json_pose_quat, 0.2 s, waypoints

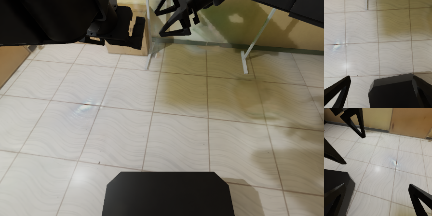R 624 29 85, -12 86 -50, 99 14 0, 99. L 547 134 73, 46 -8 -89, -17 -98 0, 99. Base. Camera 218 26 312, 50 0 -87, 0 -100 0
{"right": {"position": [0.624, 0.029, 0.085], "rotation": [0.376, -0.567, -0.654, -0.330], "gripper": 0.099}, "left": {"position": [0.547, 0.134, 0.073], "rotation": [0.022, 0.967, -0.085, 0.238], "gripper": 0.099}, "base": [0.000, 0.000, 0.000]}

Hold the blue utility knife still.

{"left": {"rotation": [0.023, 0.968, -0.084, 0.237]}, "base": [0.010, -0.003, 0.004]}
